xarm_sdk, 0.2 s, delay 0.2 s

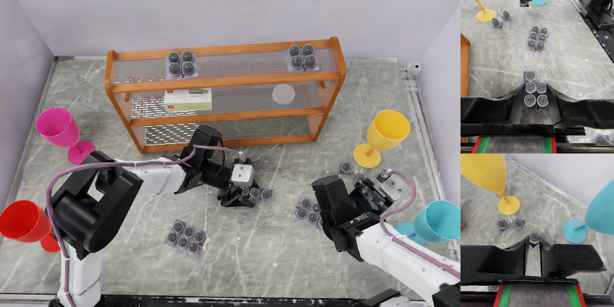R 265 -334 61, 57 -71 -42, -77 -63 2, 23. L 289 -54 28, -21 -91 -36, -98 22 2, 50. Camera -4 -7 852, 44 1 -90, 2 -100 -1
right.set_servo_cartesian([265.0, -334.3, 61.1, 177.6, -65.4, -48.6])
right.set_gripper_position(218)
left.set_servo_cartesian([288.6, -54.3, 28.1, 177.3, -69.1, -99.9])
left.set_gripper_position(469)

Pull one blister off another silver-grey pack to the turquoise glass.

right.set_servo_cartesian([255.6, -382.0, 33.9, 178.2, -70.6, -64.7])
right.set_gripper_position(164)
left.set_servo_cartesian([288.6, -54.4, 28.1, 177.3, -69.1, -100.0])
left.set_gripper_position(423)
